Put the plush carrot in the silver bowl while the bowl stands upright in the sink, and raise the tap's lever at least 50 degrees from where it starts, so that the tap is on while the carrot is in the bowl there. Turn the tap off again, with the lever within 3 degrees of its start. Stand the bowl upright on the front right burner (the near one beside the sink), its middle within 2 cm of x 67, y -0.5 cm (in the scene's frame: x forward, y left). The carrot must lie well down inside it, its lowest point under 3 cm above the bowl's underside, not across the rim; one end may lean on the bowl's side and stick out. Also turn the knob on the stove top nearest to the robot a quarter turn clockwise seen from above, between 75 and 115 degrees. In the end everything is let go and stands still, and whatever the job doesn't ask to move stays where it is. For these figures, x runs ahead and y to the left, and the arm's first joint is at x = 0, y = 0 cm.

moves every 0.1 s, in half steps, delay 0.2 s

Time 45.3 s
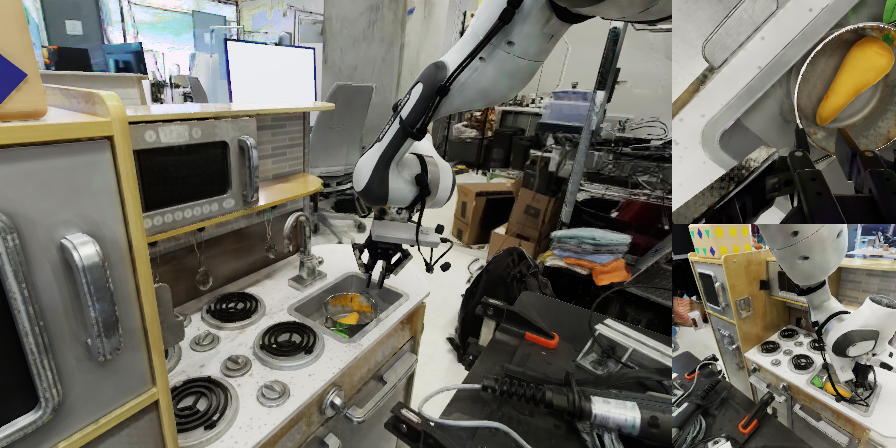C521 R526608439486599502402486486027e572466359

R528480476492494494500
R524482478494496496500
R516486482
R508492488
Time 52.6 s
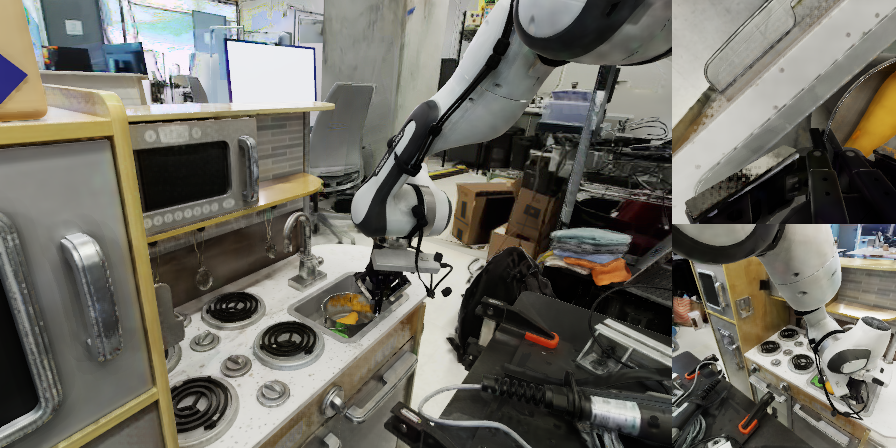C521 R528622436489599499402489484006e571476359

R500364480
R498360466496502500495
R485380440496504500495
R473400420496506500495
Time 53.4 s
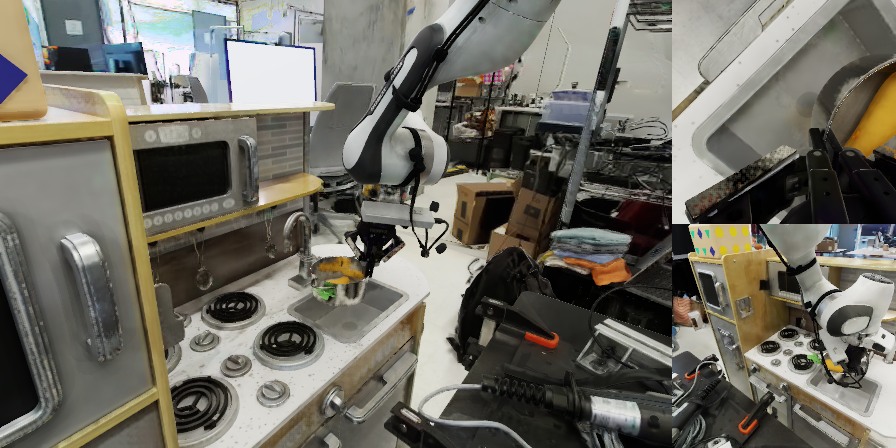C521 R520597431489599498401489487006e568456353

R425478377502516502495
R427478381504518502495
R437480397504516504495
R447486410504514504495
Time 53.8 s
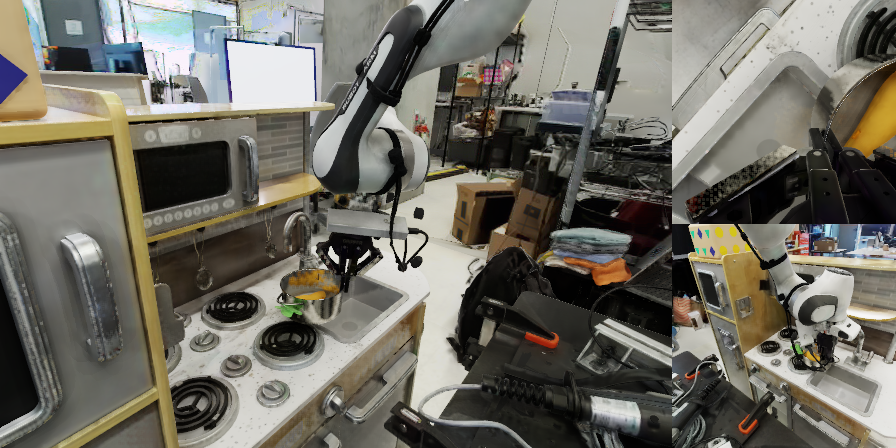C521 R506596412490600497401490493006e561451345

R467496436504512504495
R486506458504510504495
R500512480504508504495
R506520492502506506495
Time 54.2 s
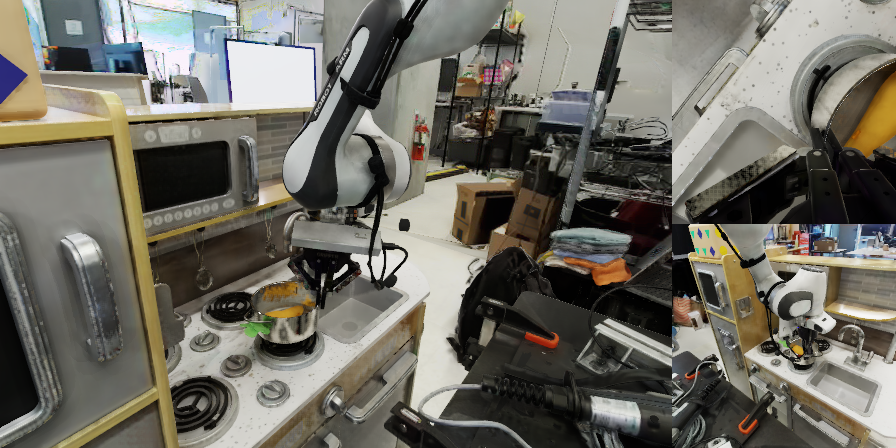C521 R496597399491600498400491499006e555449339

R506522500502504506495
R504522500502504506495
R500516502504502506495
R496510502504502506495
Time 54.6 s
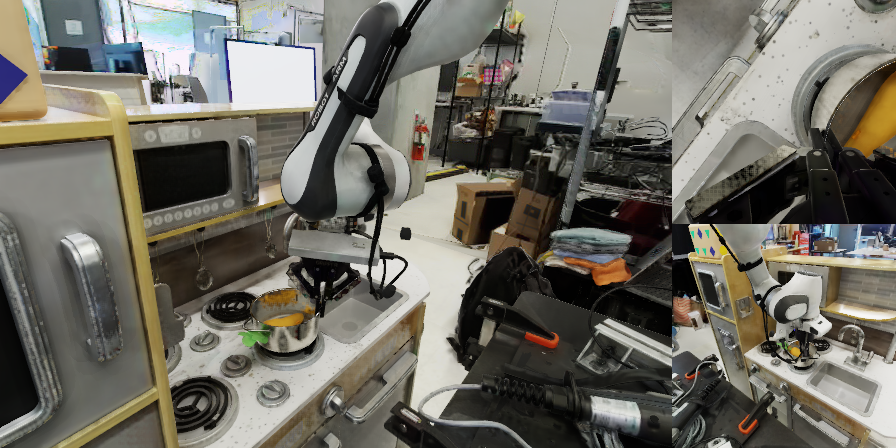C521 R497600397492600499400492501006e553450338

R492504502502502508495
R494502502502502506495
R494502502502502506495
R494502502502502506495
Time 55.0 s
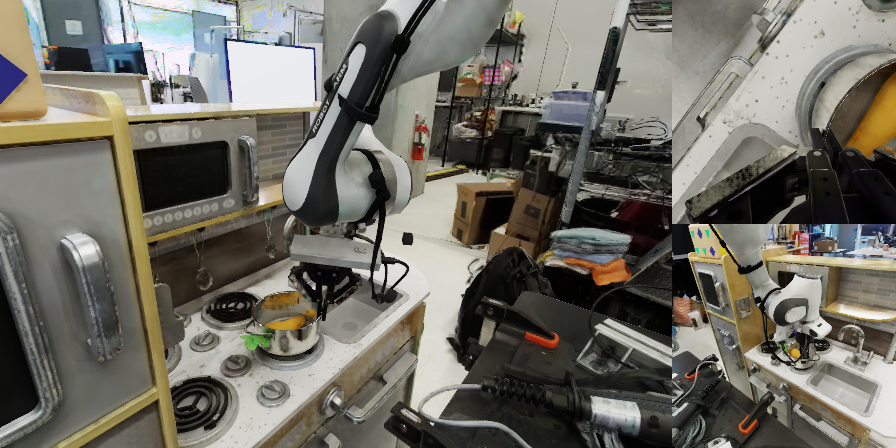C521 R498601397492600499400492501006e553451338

R494502502502502506495
R494502500502500506495
R494500498
R496500496
R500500496
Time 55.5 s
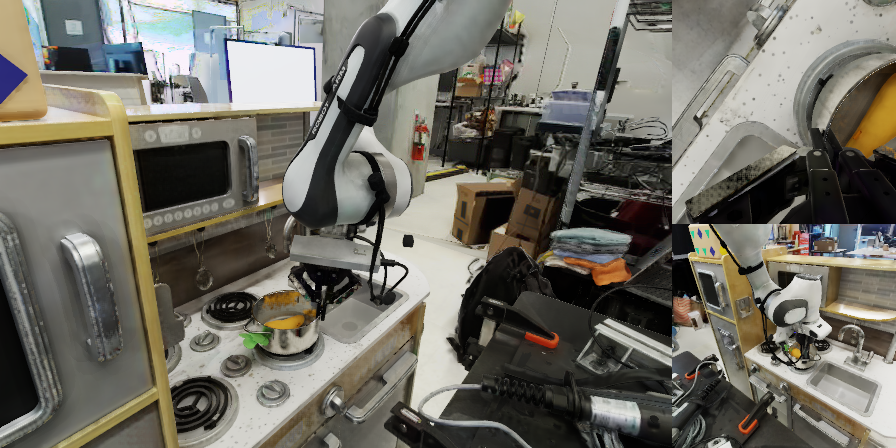C521 R497601398490600500401490502006e553452339

R502498496
R502498496
R504498496
R504498496
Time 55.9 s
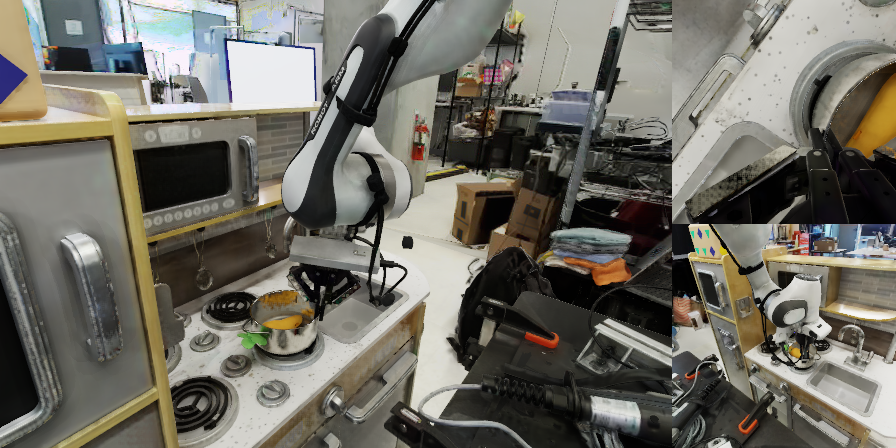C521 R496601398489599500401489501006e553452339

R504498496
R504498496
R504498496
R504498496500500500523
R504498496500500500523
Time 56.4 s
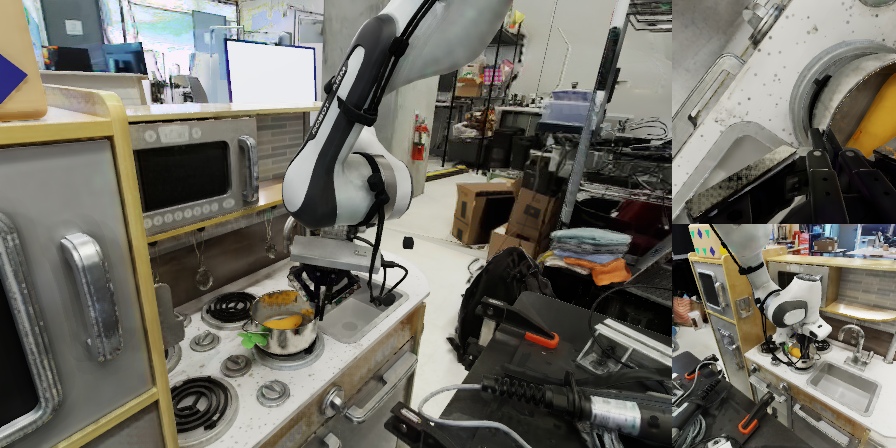C521 R496601398488599500401488501006e553452339

R502498496500500500521
R500496500500500500512
R496494502
R496492502
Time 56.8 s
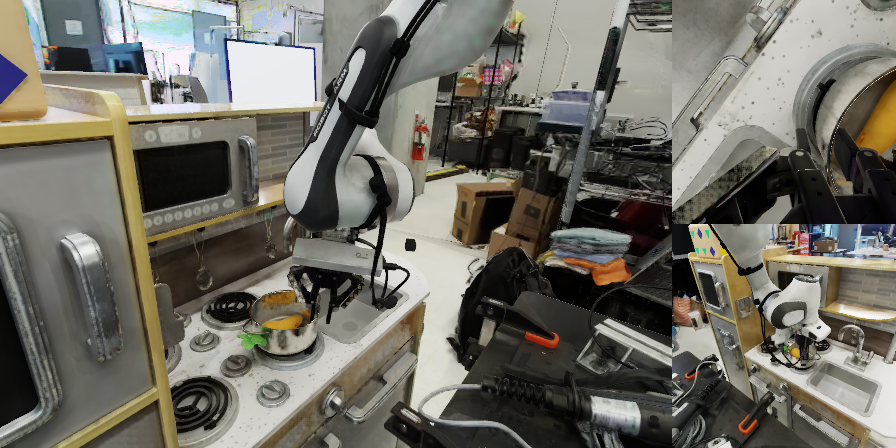C521 R497602397489599500401489501028e553452339

R498494502
hold
hold
hold
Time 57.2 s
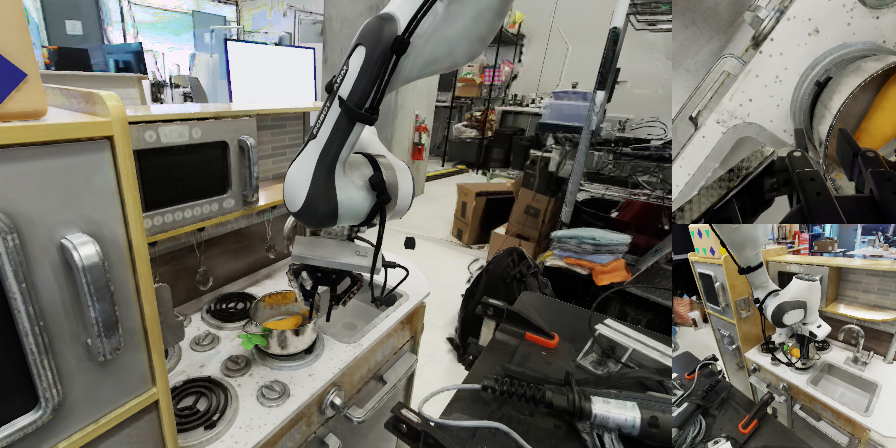C521 R497601398488599501401488501029e553452339

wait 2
R500494500
R500488500
R500472500
R502456498
R510438492
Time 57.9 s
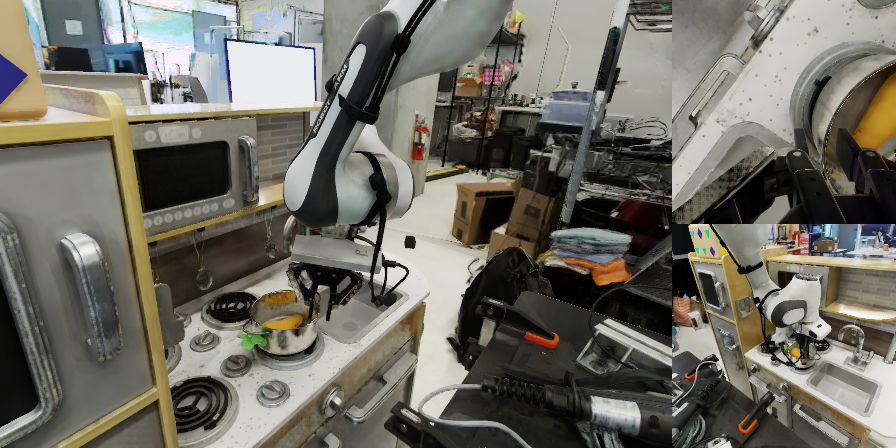C521 R497601398488599501401488501029e554451339

R518424484
R528416476
R536414470
R536428472
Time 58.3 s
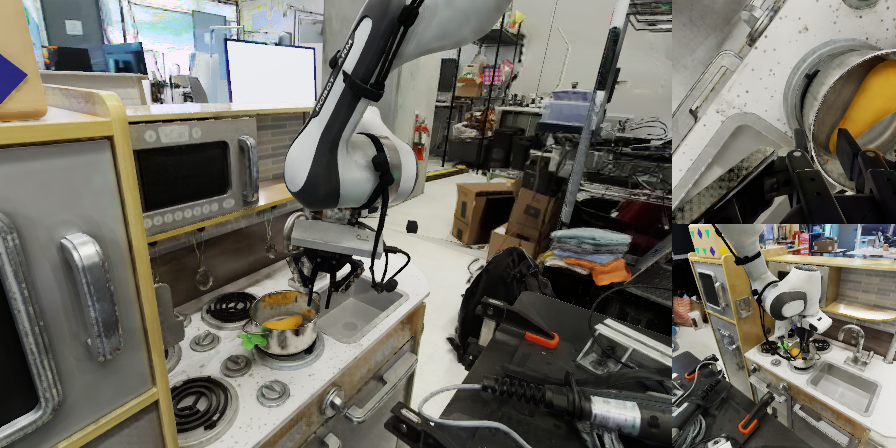C521 R496593398487599501401487501029e556445337

R534442474
R526464482
R520482488
R514494492
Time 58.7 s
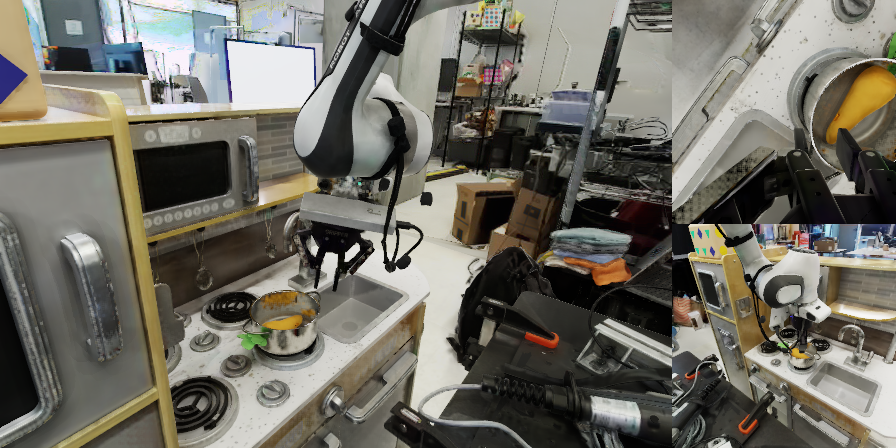C521 R499583395486599501401486502029e560436333

R510500496
R506500500
R506500502
hold
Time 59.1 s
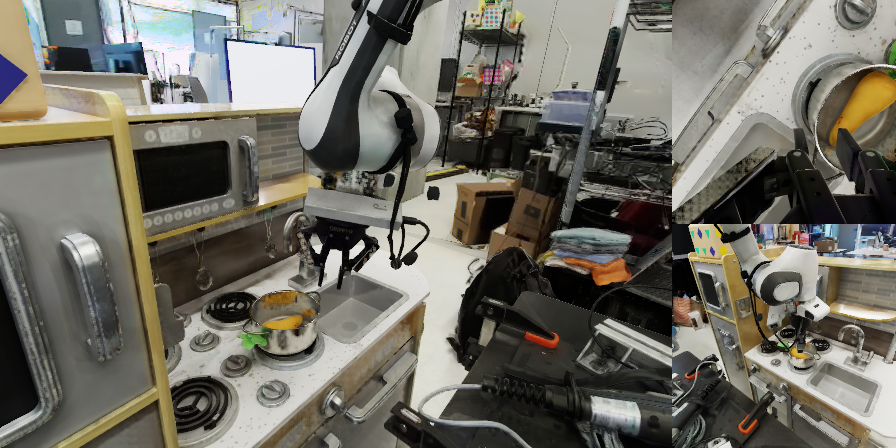C521 R501581393487599500401487502029e561434332

hold
hold
R498498502
R496498502
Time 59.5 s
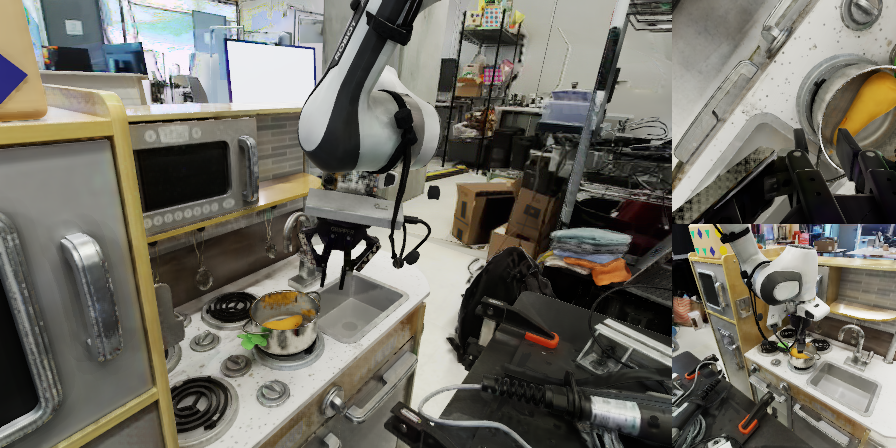C521 R502581393488599500401488501029e560434332

R496500502
R498500502
R498502502
hold
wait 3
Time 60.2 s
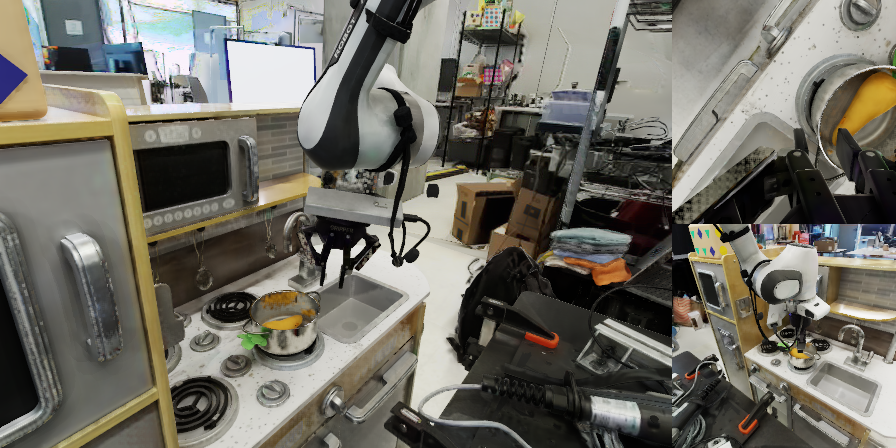C521 R501581393489599500401489501029e560434331

hold
hold
hold
hold
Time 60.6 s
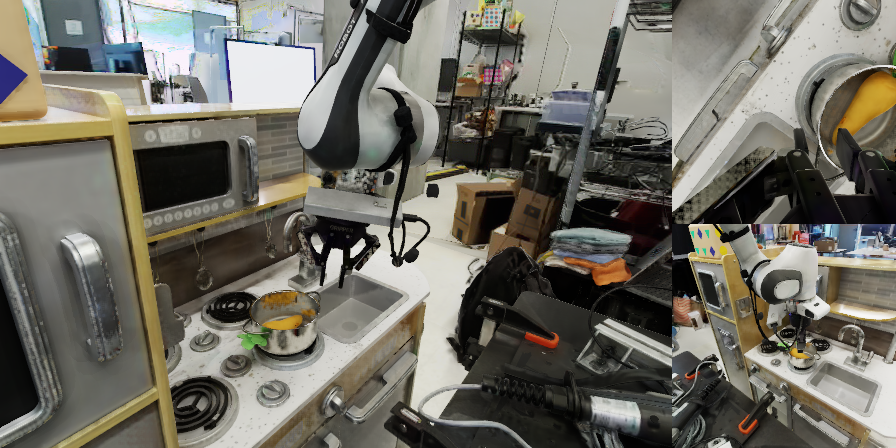C521 R501581393489599500401489501029e560434331

hold
hold
hold
hold
